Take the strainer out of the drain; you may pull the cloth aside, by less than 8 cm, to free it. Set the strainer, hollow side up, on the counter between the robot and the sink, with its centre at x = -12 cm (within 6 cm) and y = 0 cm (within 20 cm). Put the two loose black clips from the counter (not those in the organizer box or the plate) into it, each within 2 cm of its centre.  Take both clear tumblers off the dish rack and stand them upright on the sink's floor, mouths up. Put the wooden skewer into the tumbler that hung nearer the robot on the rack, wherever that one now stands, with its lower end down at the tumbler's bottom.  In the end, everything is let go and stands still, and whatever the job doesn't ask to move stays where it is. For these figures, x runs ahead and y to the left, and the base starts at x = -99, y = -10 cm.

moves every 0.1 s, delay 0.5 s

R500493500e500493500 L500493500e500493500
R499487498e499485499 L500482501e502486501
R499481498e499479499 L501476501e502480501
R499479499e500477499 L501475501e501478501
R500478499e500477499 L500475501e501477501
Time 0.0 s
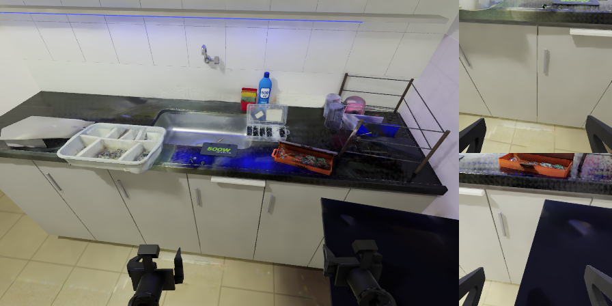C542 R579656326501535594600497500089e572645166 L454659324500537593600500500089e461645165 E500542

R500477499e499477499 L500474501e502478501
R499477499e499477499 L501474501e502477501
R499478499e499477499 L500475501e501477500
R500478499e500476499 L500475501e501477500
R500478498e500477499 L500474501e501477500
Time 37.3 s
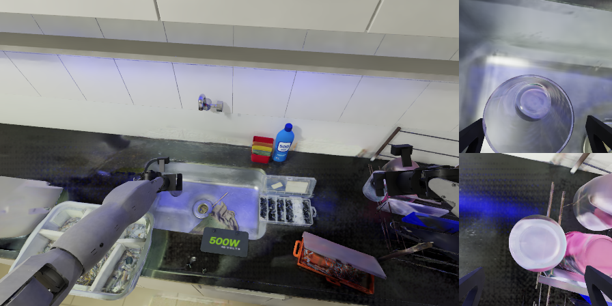C553 R622656339513586550599485500090e668584220 L436716372509588546600490500089e403627250 E500554

L545491507498534515460e499477543
L551497509498536515460e507476551
L555503510496538516476e517475559
L561519509492538516492e534481565
L567533509489537515500e552484572
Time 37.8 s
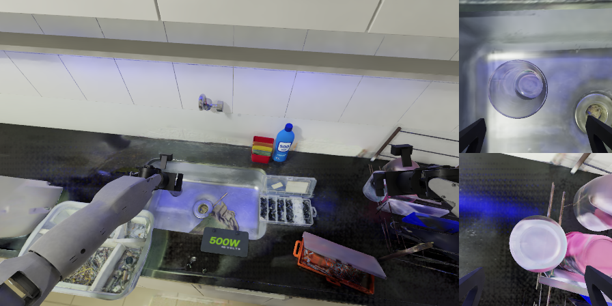C553 R622656339513586550599485500090e668584220 L441705366509590542598499480082e396622249 E500554

L572543509487537515500e570488576
L576549510485537516500e589490576
L577550512485535515500e605495570
L577552512485535516500e623500560
L565545512487531514500e616503546
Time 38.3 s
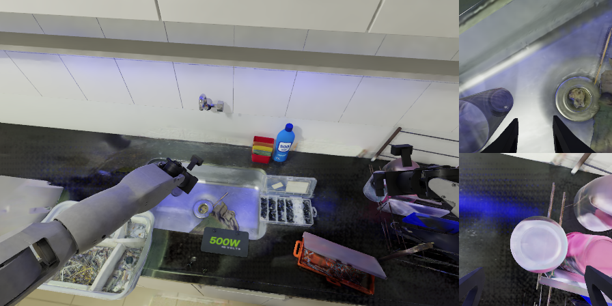C553 R622656339513586550599485500090e668584220 L461709366511595531579511440031e400616265 E500554

L556539510489527513500e609506534
L544528509491522511500e589505525
L534518508494517509500e569503517
L525509507497511506500e548502511
L516502508499506503500e527500506
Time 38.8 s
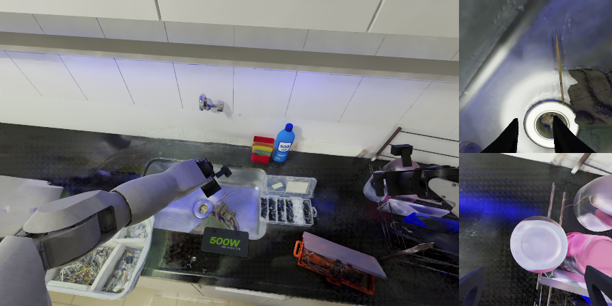C553 R622656339513586550599485500090e668584220 L481725366507599513554507416031e422615283 E500554

L507499505
L497500503
L491502503
L493502502
L496502502
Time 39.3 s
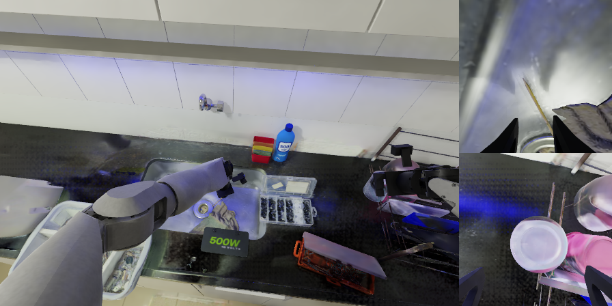C553 R622656339513586550599485500090e668584220 L494733367498600503534503406031e445616291 E500554

L497502501
hold
hold
hold
L500502500
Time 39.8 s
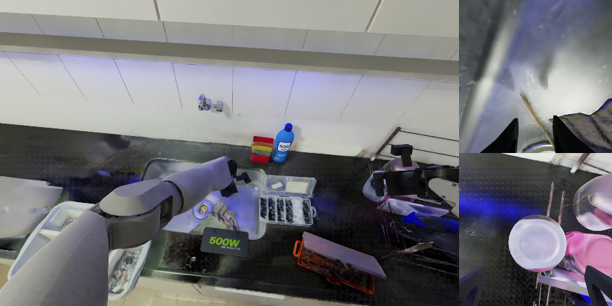C553 R622656339513586550599485500090e668584220 L496733367499600503533503406031e448616291 E500554

L500503501
L499510502500500500494
L498515502500500500494e518513491
L500517500e521515490
L507520493
L509516492
L508510497
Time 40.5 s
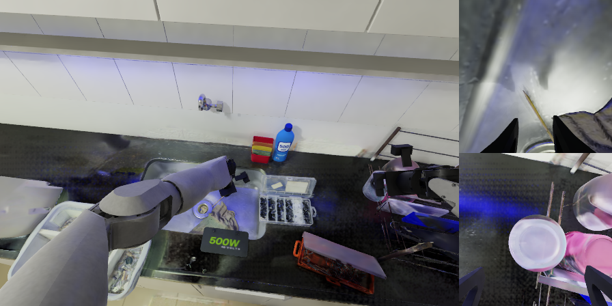C553 R622656339513586550599485500090e668584220 L494733368498600503534504406029e449616291 E500554

L504506498
L502504499
L503502500500500500476
L502502500500500500476
L500502501501500500490
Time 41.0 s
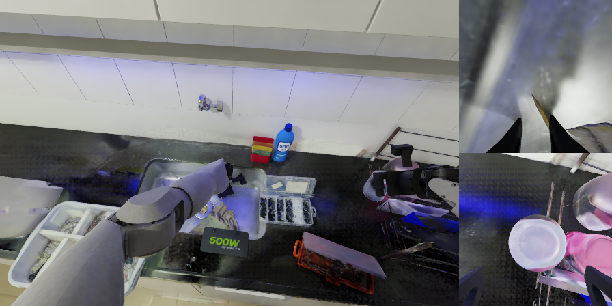C553 R622656339513586550599485500090e668584220 L492740369498600503534504406025e456620288 E500554

L502501499
hold
L502501500
hold
hold
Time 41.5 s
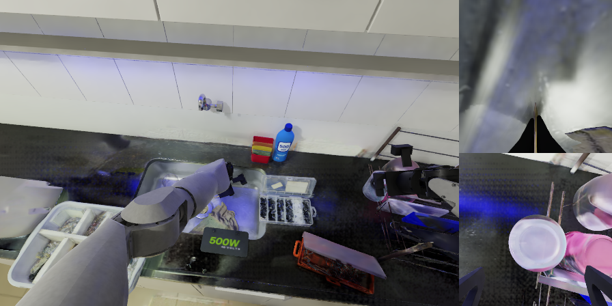C553 R622656339513586550599485500090e668584220 L492740369498600503534503406002e458620288 E500554

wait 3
L500500500
L500498500
L499487499503499500499
L497476500505498500499
L483465499510491497499
L470460501515485495499
L458457499520476492499e416519449
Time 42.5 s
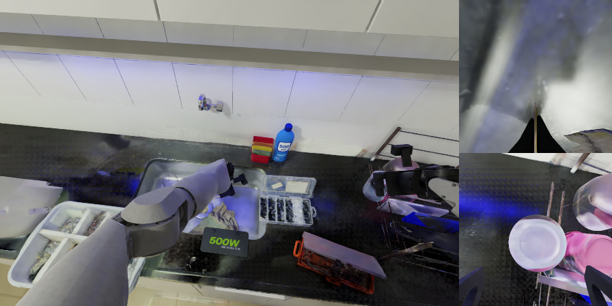C553 R622656339513586550599485500090e668584220 L494740369499600503533503406003e456620288 E500554

L450456492522469489499e420530429
L443458485524464486499e428536413
L435453486526459485499e438538404
L427449488529454484499e448538398
L419444490533450483499e457537393
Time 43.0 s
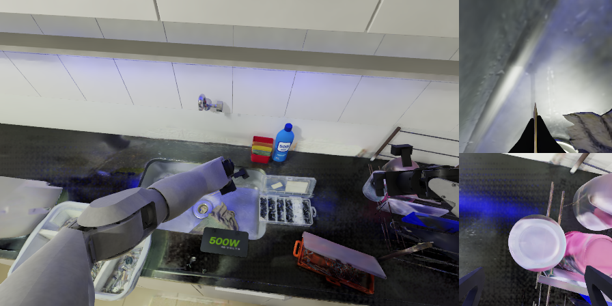C553 R622656339513586550599485500090e668584220 L493726372501598518543515411003e438620285 E500554

L411443489535445481499e466537390
L400441489538440480499e475536388
L391440486540436479499e485535387
L381440482540432478499e495535388
L376441480541430477499e506534393
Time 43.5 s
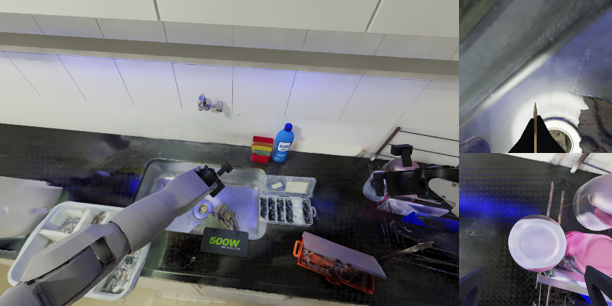C553 R622656339513586550599485500090e668584220 L482717370506591540571525434003e420629265 E500554

L374442477541428476499e519534399
L384451475535435478499e524530412
L399462472529444481499e528527425
L421475471521457485499e524521441
L444488473513470490499e517514458
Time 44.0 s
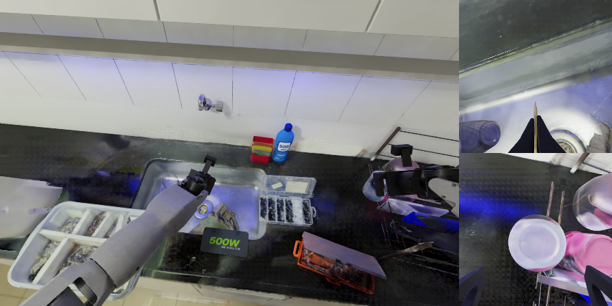C553 R622656339513586550599485500090e668584220 L471704372502575566593523471003e417637245 E500554

L470499479505483494499e510508474
L496506489500496498499
L508503499
L503498502
L501498502
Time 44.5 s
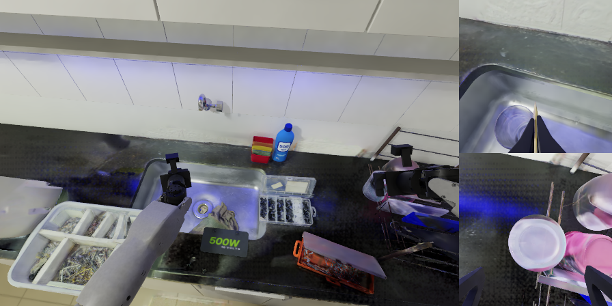C553 R622656339513586550599485500090e668584220 L443688370473551581596505529003e421644226 E500554

hold
hold
hold
L500501503
L499502506
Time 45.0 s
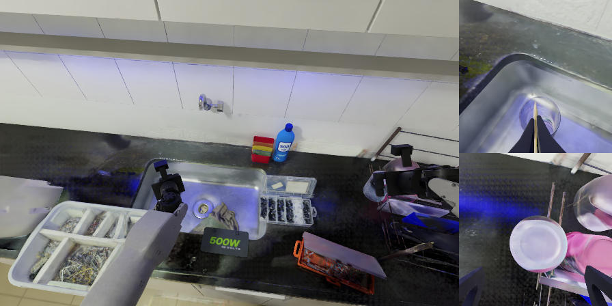C553 R622656339513586550599485500090e668584220 L438690365466551579592502538003e423645220 E500554

L493504521
L488506534e515503527
L486508541e519503533
L489509540
L496523525
L497534511
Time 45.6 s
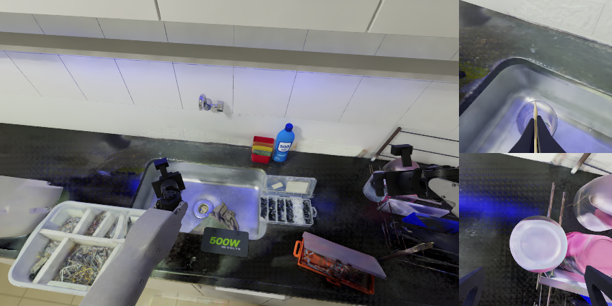C553 R622656339513586550599485500090e668584220 L438689367467550580593501538003e424645222 E500554

L500541500
L502546493
L502537495
L502530497
L501517499
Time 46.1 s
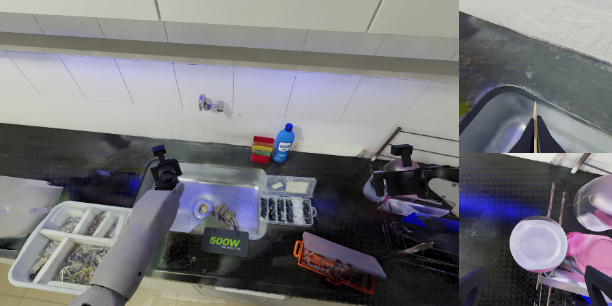C553 R622656339513586550599485500090e668584220 L432694384467549580592500538003e430645236 E500554

L500508501
L500503501501500500519
L501501501501500500519
L501502499500500500514
L500503499
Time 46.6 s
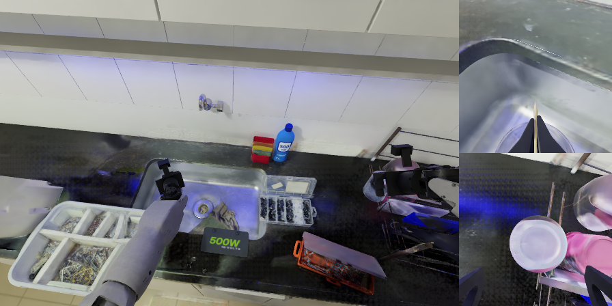C553 R622656339513586550599485500090e668584220 L433713381466551579592501538003e434646238 E500554

L500503499
L500503499
L500503499
L500502499
hold
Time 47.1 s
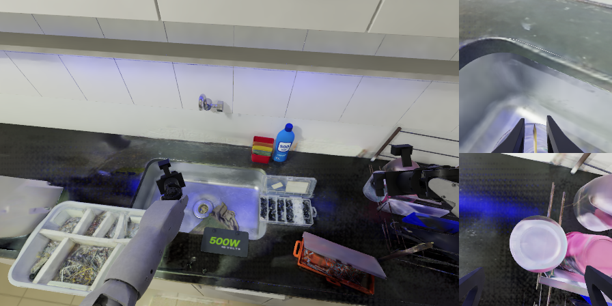C553 R622656339513586550599485500090e667584220 L433713382467550580592500538020e435646238 E500554

hold
R501503501 L500498500
R501505502 L500496499
R504513508 L503483494500501499500
R504520513 L506469491500501497500
R504525515e492519510 L520463482500506488500
R503525514e492516511 L527463476500510481500
R503514514 L539463471501515476540
R503506513 L546466468501516473540
R500504506501500500462 L549467467500517471540e495502464
R499503502500500500462 L548466468500517471537e499503469
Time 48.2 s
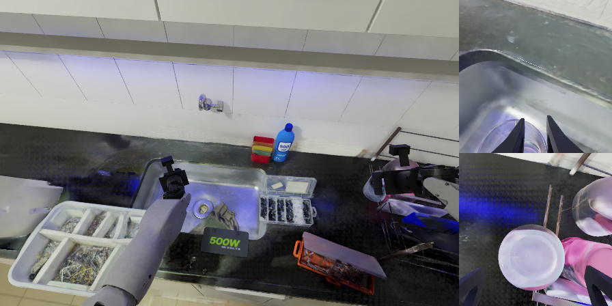C553 R624661342513586550599485500090e666588221 L440704381473552581594495535020e433646234 E500554

R500502501500500500477e502495504 L548465468500516471526
R499502501500500500490e503493505 L551465468500517471511
R501501501500500500490 L552464468500517470500
R502499501500500500490 L549464470500517470500
R501502499 L548463471501516471500
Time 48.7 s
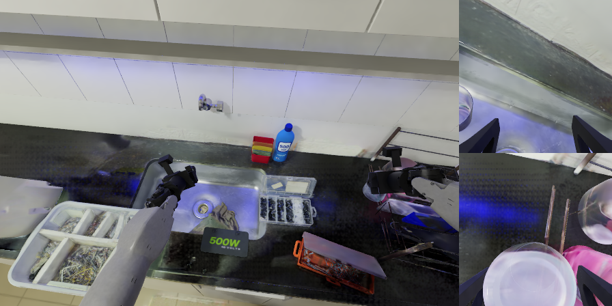C553 R625667346513586550599485500069e663593224 L461684368520553583587452510072e426647217 E500554

R500502499 L549464471501516471500e511505495
R501502499 L548464472500516472500
L548467472500516473500
Re503494504 L532477482500511481500
Re503494504 L518487491500506489500e492499507
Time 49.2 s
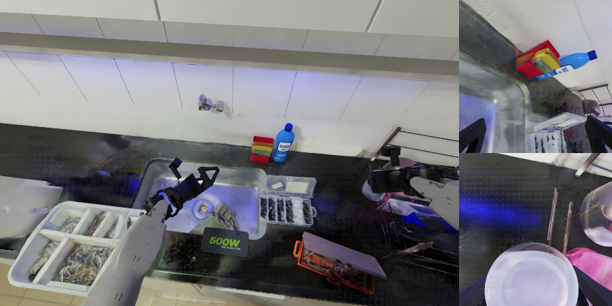C553 R625667347513585550599485500063e664591226 L487665352567527569549414487089e427647209 E500554

L507497497500502496500e487498506
L497499501
R499502500 L493501503
R499502500 L498502501
L498501501
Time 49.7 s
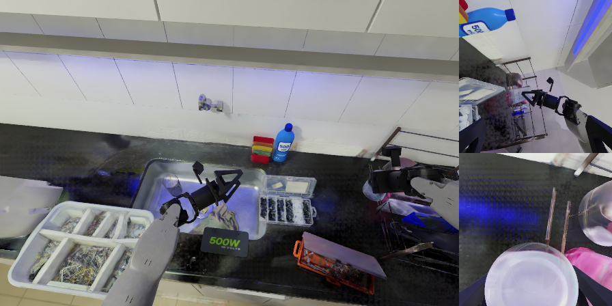C553 R625667347513585550599485500063e664590226 L509648339586492550502402480089e432649208 E500554

hold
hold
hold
hold
hold
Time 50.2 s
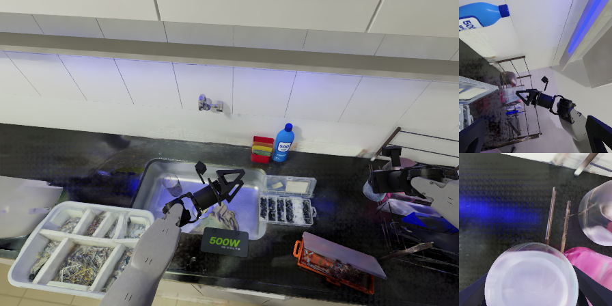C553 R625667347513586550599485500063e665589226 L510647339587490549500402480089e430648209 E500554

R499499500
R499497500
R497481500
R497465500
R496445502
R499429507503500499490
R494430507504499501490
R488438504504498503490
R469462501504496512490
R454480501505495520490
R445494500506494526490
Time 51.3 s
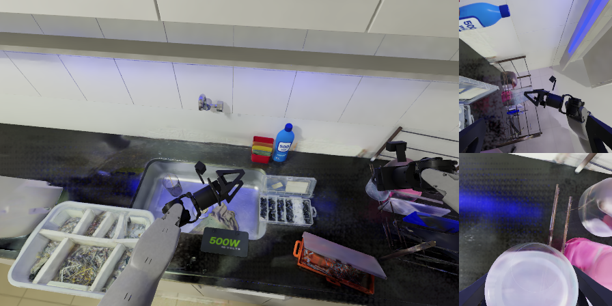C553 R623655344511588547599487500063e667583226 L510647339587490549500402480089e430648209 E500554

R442500499506493528490e500504497
R441509496505493530490
R442510498506494532490
R440511499507494534490
R442517498506493533490
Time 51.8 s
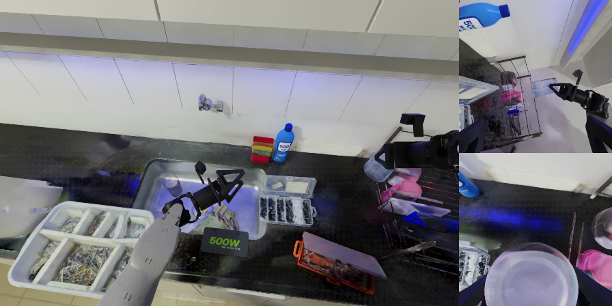C553 R610633347491584554600508504063e670573226 L510647339587490549500402480089e430648209 E500554

R444517497506493531490
R462511498504496521490
R466508499503497519490e479543496
R474500502504497516490e482535497
R467503502505497520490e475543498
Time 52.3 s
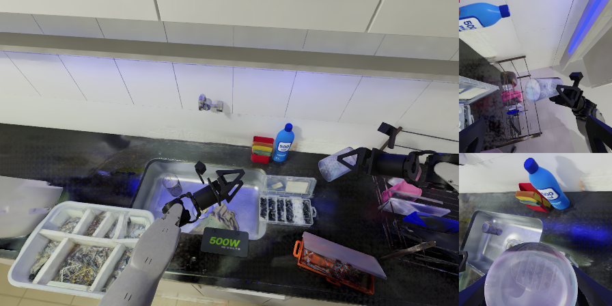C553 R580636346442558557579558520063e668582225 L510647339587490549500402480089e430648209 E500554

R467507498504497518490
R464507497503496520490
R469505498503496517490
R467505500504497519490
R473499501505498517490
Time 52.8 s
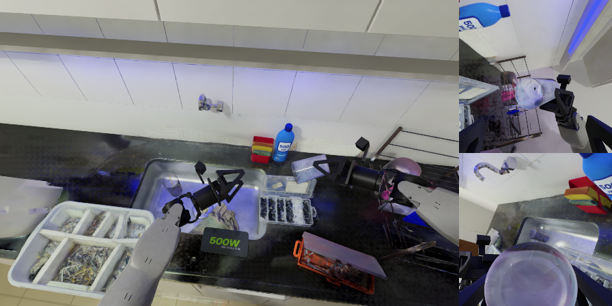C553 R563641345422530555552580530063e659601224 L510647339587490549500402480089e430648209 E500554

R469500502504497518490
R472500500504497516490
R477499503503498513490e471526503
R481498501503498511490
R490496501503499507490
